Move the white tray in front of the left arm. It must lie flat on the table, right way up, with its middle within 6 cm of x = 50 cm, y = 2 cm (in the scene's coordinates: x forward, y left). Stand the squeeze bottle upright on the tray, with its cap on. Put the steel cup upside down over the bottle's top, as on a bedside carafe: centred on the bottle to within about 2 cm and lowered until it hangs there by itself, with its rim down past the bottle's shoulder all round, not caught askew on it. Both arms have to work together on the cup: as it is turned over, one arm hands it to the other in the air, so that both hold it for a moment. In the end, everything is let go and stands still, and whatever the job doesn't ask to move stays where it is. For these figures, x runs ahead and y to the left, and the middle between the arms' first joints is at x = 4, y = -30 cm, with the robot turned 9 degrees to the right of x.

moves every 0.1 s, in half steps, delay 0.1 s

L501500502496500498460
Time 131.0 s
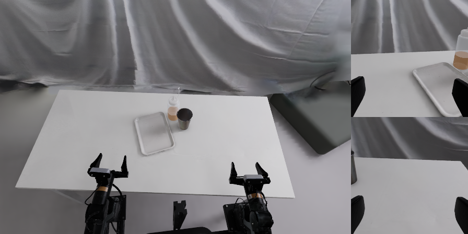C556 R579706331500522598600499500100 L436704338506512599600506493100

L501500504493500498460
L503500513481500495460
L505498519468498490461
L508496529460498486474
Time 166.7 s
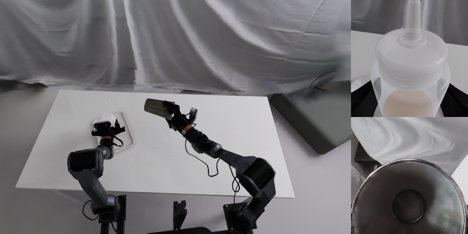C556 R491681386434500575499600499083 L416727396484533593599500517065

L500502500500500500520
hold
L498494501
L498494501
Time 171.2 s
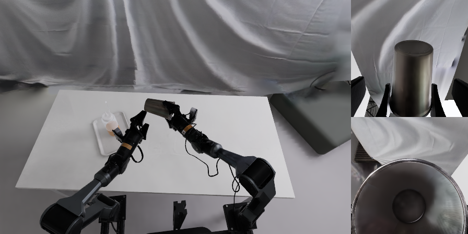C556 R491681386434500575499600499083 L471682372540499591500400499099

L509492524
L517492546
L521500558
L521504560
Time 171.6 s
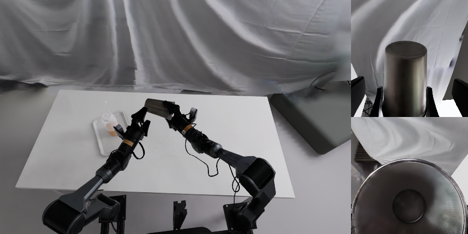C556 R491681386434500575499600499083 L473679376540498591499400498099

L519502552
L512502540500502503500
L509504534
L508508529
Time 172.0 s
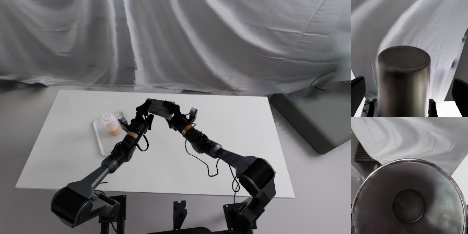C556 R491681386434500575499600499083 L476678384541499591500400499099

L508510525
L506510523
L506508523
L506506523
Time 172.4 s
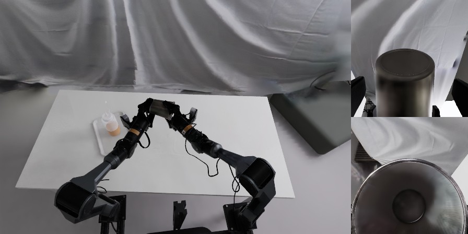C556 R491681386434500575499600499083 L478679387541499591500400499099

L505506522
L501508517500498500460
L499508511500498500460
L499508508498500501460
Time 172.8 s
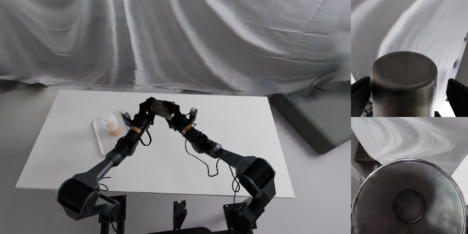C556 R491680386434499575498600500083 L479679389541500591501400499068

R500506497 L498504507500500500460
R500504497 L499504506500500500460
R502506499 L498504507499500498460
R502504499 L499504506
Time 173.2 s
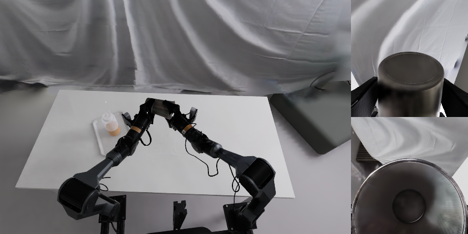C556 R491680386434499575498600500083 L479679389541500591501400499068

R499504498 L498504504
R497504497 L497502503
R497504497 L497502503
R497502497 L497500503
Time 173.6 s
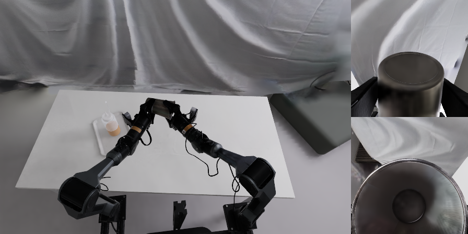C556 R491680386434499575499600500083 L479679390542500591501400500068

R497502497 L497500503
R497502497 L497500503
hold
hold
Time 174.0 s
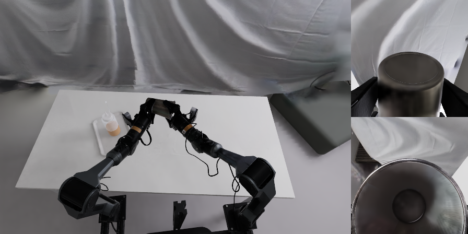C556 R491680386434500575499600500083 L479679390542500591501400500068

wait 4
R499502498500500500516
R499502498500500500516
R499502498500500500514
R508498506 L506498495
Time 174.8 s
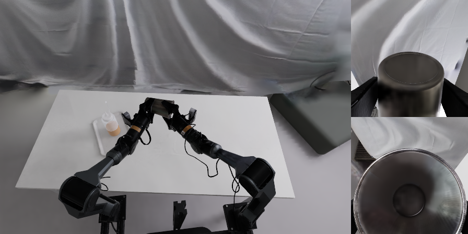C556 R489681384433500574499600499097 L478680391541501591501400500068

R510496510 L508496494
R510498510 L508496494
R509498508 L505496493
R509496505 L503496495
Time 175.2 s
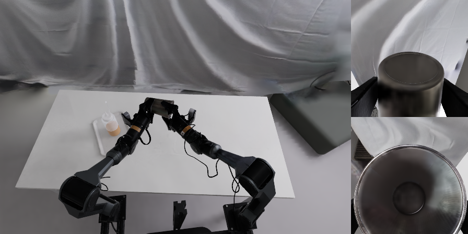C556 R489681384433500574500600500098 L478680391541501591501400500068

R510498500 L503496495
R511498494 L489498499
R511498491 L473498504
R511496488 L450494512506494513490
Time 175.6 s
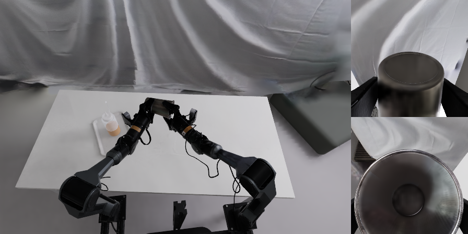C556 R491681384433500575500600499098 L477680391541501591501400500068

R511496488 L431494520509488526490
R514496486 L428492520512484537490
R516498484 L433492519513482544490
R518498480 L437488518511482548490
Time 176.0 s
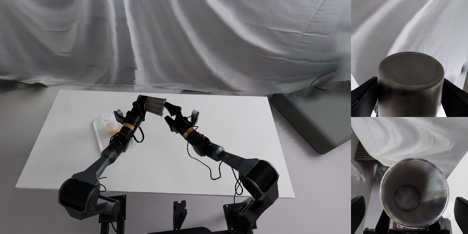C556 R493681382434500575499600499098 L466680395534502594516401496068

R518498480 L439484517512482550490
R519498479 L436484516509480549490
R521498478 L436484514509480549490
R522498477 L432484512507480549490
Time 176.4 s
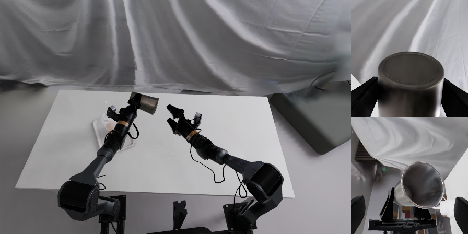C556 R496681379434500575499600500098 L458678397526505597540409494068

R522498477 L431484510505480547490
R521498475 L431486507504482549490
R521500475 L433486506502482547490
R521502475499500498500 L431484505501482548490
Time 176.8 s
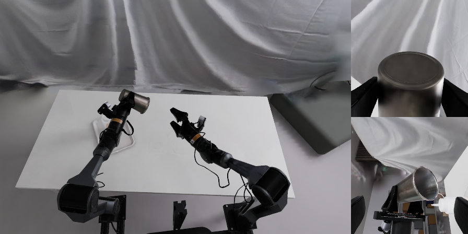C556 R500681375434500575499600500098 L448677399515508599564424496068

R519506476 L432484502501484548490
R519508476495498497500 L430484500499484550490
R519512476495498497500 L432484499498484548490
R518516478493498495500 L435484496495484551490
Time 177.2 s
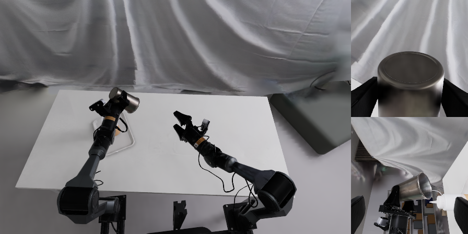C556 R504681370434501575500600499098 L436675400504511599585447503068

R515522477492498494500 L435484494495486551490
R515526477491498492500 L434486492494486549490
R515528477491498492500 L433486491492486548490
R515526477491498492500 L436486488489488550490
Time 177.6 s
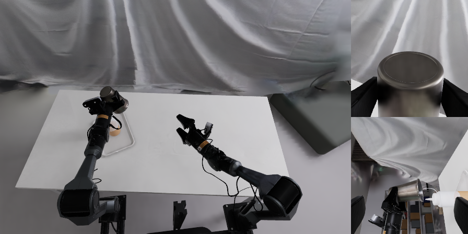C556 R507684367434505575502600496098 L426674399494515599596473510068

R515526477492498494500 L436486485491488549490
R512522480492498494500 L451506488492490535490
R509518485495498494500 L470522491497494521490
R505516491496498495500 L482532494498496510490
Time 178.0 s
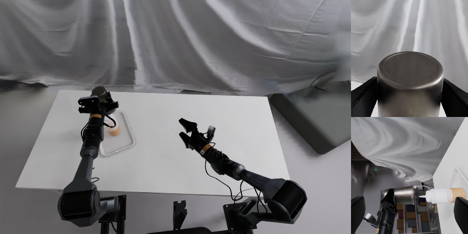C556 R509686364434508575504600493098 L419673398486517598599496515068

R504514492 L486536496
R502512493 L487534497498498504490
R501508494497500497500 L487532497
R501506494 L489532499
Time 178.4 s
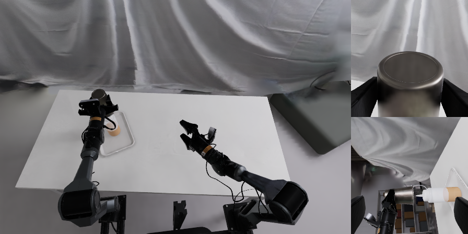C556 R510687363434509574506600492098 L418677397485516598599497515068

R501506494 L490532500497498503490
R499508493496498498500 L490532500
R499510493 L490530500497498503490
R498510494 L490524500
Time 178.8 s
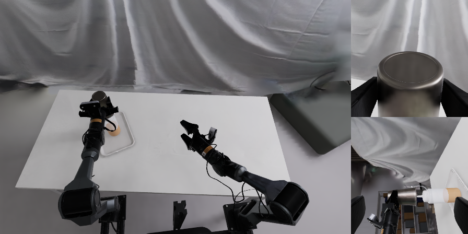C556 R511687363434509575505600492098 L417680396485516598599498515068

R498508494 L491518502
R496506495 L493516501
R496508495 L493514501
R496508495 L492514499
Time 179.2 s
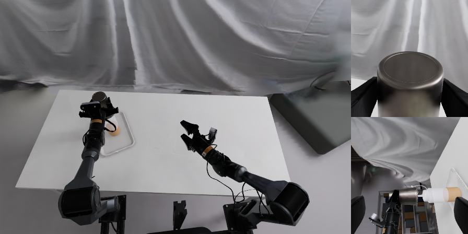C556 R511688363434510575505600492098 L417680397485516598599500515068

R497506497 L493514501
R497506497 L493514501
R497502497 L496508501
L497504500
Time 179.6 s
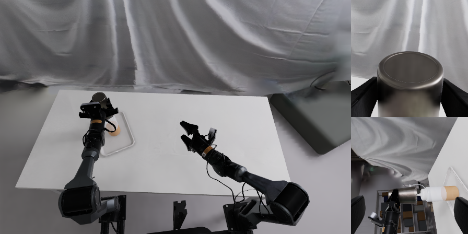C556 R511688362434511574506599491098 L416682397485517597599500516068

hold
hold
hold
L500526497503500500490
